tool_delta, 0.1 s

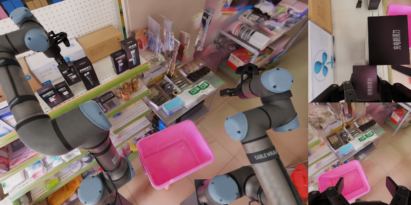R 366 658 502, -1 87 49, 100 1 2, 88. L -467 653 682, 14 99 10, 56 0 -83, 44. Camera 788, 0 82 57, 100 1 0

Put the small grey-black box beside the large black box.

L499456471501500495460
